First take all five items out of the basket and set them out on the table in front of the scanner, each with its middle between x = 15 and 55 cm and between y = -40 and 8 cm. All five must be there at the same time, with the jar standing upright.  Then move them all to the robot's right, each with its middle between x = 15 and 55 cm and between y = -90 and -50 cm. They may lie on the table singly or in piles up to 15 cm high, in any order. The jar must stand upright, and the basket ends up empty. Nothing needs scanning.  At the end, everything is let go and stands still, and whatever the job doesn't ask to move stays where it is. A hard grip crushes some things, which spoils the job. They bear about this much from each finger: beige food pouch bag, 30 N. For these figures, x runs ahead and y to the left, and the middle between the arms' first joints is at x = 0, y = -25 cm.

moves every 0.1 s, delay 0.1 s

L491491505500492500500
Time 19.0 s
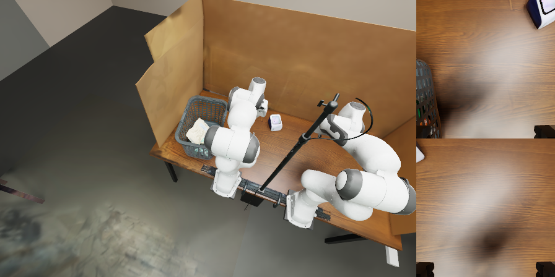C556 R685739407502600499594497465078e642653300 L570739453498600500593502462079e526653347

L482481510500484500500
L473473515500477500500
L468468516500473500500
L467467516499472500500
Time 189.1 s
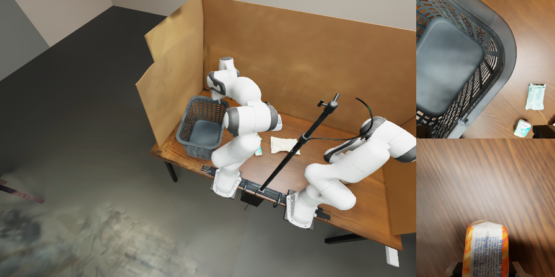C556 R727813385500600500575500567021e693662357 L533730478507598483592501539077e547647372

R501503499500497499534
R501501499500497499521
hold
hold
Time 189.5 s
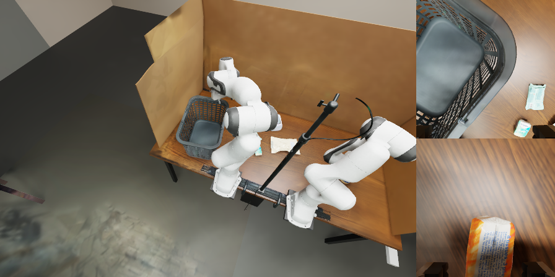C556 R727814385500600500574500567055e694663358 L533730478507598483592501539077e547647372

hold
hold
hold
hold
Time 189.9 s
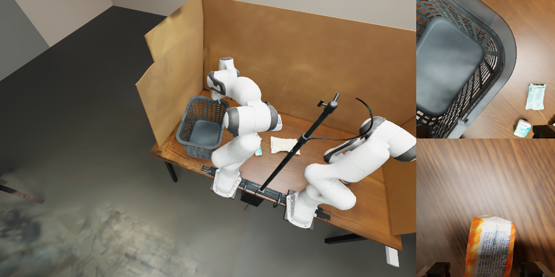C556 R727814385500600500573500569053e694663359 L533730478507598483592501539077e547647372

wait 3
R499482499
R499466499
R496450502
R491439503
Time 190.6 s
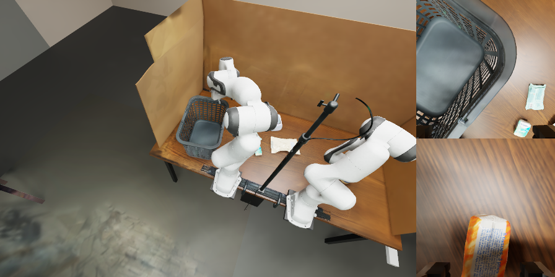C556 R728811385501600500573499569053e691661357 L533730478507598483592501539077e547647372

R479446511500503501500
R467458517500505501500
R459472522499508502500
R454483525499509502500
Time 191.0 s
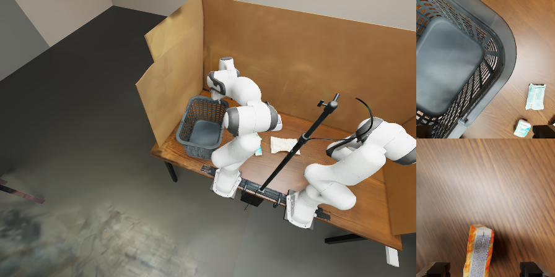C556 R725799390502600501573498568053e680654351 L533730478507598483592501539077e547647372

R454489528498509502500
R456492528498510501500
R468493519498508501500
R469493518498508501500
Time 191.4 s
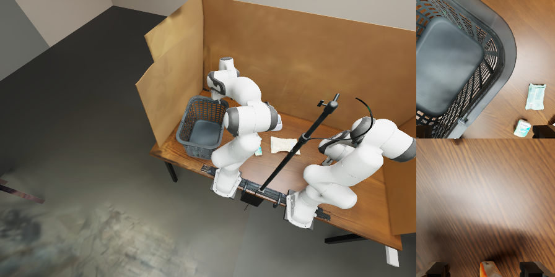C556 R712797400501600501577499563053e674652352 L533730478507598483592501539077e547647372

R468493518498508501500
R463493521498509501500
R470493516498507500500
R468493516498507500500
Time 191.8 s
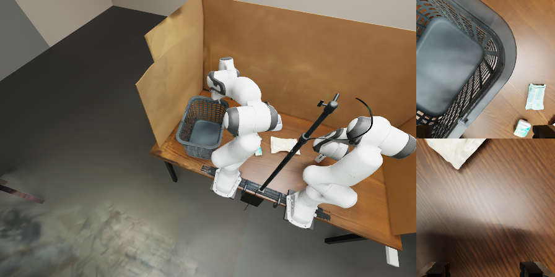C556 R703797406500600502581499559053e672652354 L533730478507598483592501539077e547647372

R466493517498508500500
R461494519498508500500
R469494515498506500500
R467494514498507500525
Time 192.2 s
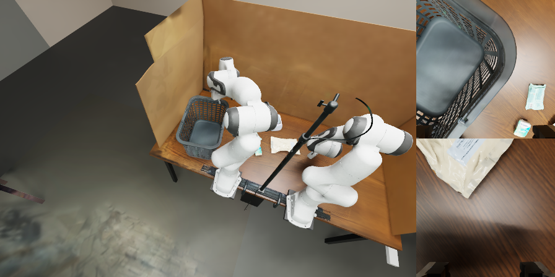C556 R693797412500600502584499554053e669652355 L533730478507598483592501539077e547647372

R466495513498508499525
R460495515498508499513
R468495512498506499500
R466496511498506500500
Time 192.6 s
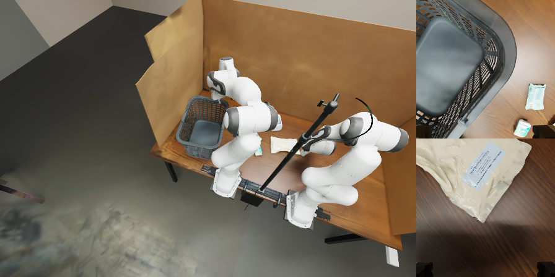C556 R682797416500600502587499549079e666652357 L533730478507598483592501539077e547647372

R464497510498507499500
R459498511498509499500
R467498508498507499500
R465499507498507500500
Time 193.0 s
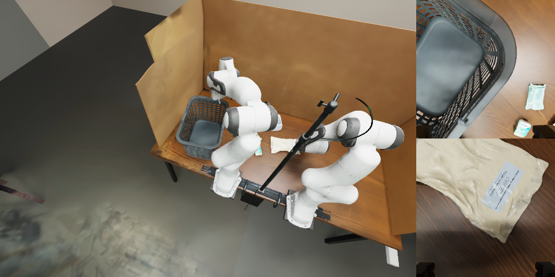C556 R671797419500600502590500545077e663652358 L533730478507598483592501539077e547647372

R463500507498507500500
R458501507498508499500
R467501506498506499500
R464501507498506499500
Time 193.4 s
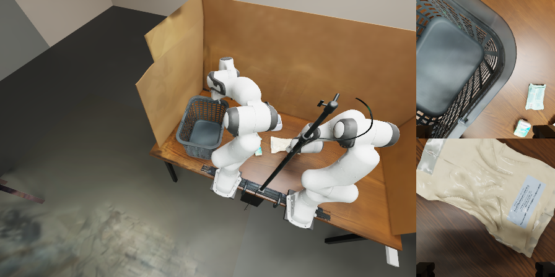C556 R660797421500600501592500540077e660652359 L533730478507598483592501539077e547647372

R463502508498507499500
R457502509498508499500
R466502508498507499500
R464502508498507499500
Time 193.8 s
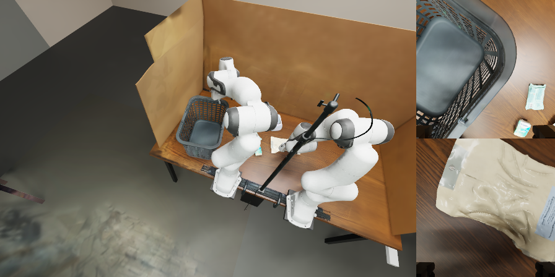C556 R648797422500600501594500535077e657653361 L533730478507598483592501539077e547647372

R463502508498507499500
R457502509498508499500
R467502507498506499500
R465502507498507499500
